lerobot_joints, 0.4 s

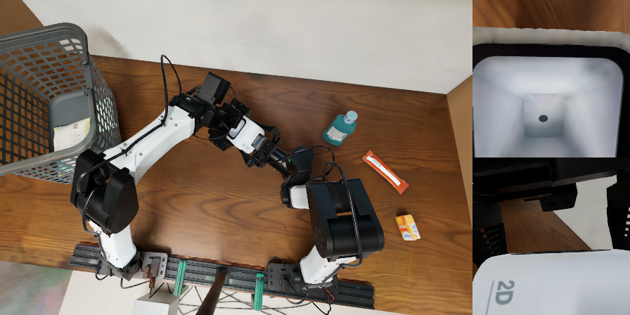R joints 10 108 31 74 -42 -26, 385 -61 151, 60 80 -6, 74 -53 42, 88. L joints -27 116 94 -39 24 -86, 412 -35 143, 22 -55 -81, 73 -46 51, 96. Camera 66 -46 800, 36 2 -93, 8 -100 1
{"right_j1.pos": 9.8, "right_j2.pos": 108.2, "right_j3.pos": 30.8, "right_j4.pos": 73.8, "right_j5.pos": -42.3, "right_j6.pos": -26.3, "right_grip.pos": 91, "left_j1.pos": -27.5, "left_j2.pos": 116.0, "left_j3.pos": 94.0, "left_j4.pos": -39.3, "left_j5.pos": 23.9, "left_j6.pos": -85.9, "left_grip.pos": 99}

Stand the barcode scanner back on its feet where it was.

{"right_j1.pos": 9.8, "right_j2.pos": 108.2, "right_j3.pos": 30.9, "right_j4.pos": 73.8, "right_j5.pos": -42.9, "right_j6.pos": -26.3, "right_grip.pos": 72, "left_j1.pos": -28.0, "left_j2.pos": 120.3, "left_j3.pos": 100.1, "left_j4.pos": -45.8, "left_j5.pos": 21.8, "left_j6.pos": -83.2, "left_grip.pos": 100}
